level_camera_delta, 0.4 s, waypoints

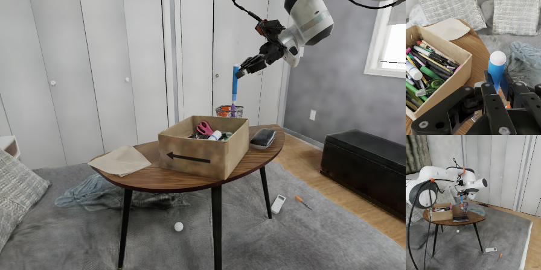R 124 67 891, -85 50 -16, -22 -7 97, 16. Camera 304, -1 31 95, 100 3 0

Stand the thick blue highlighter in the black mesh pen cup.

R502548497500500500484
